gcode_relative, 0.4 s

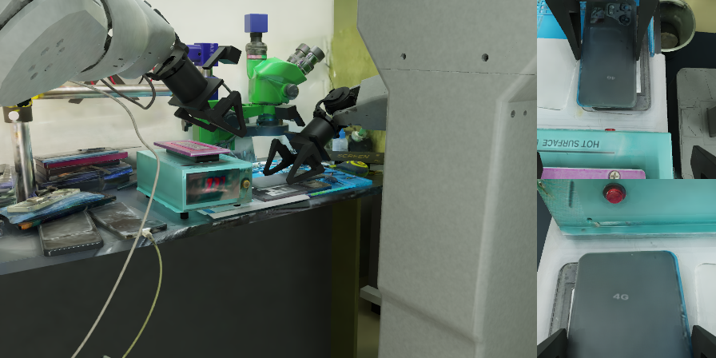R 433 -11 33, -2 81 -59, 100 0 -4, 75. L 411 123 141, 2 -67 -74, -100 -3 0, 89. Camera -350 567 273, 79 -56 -25, -58 -82 0

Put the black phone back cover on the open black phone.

T1 G91 G1 X-10.2 Y0.8 Z-2.0 A0.0 B0.0 C0.0 S62.8
T2 G91 G1 X0.0 Y0.0 Z0.0 A0.0 B0.0 C0.0 S89.0
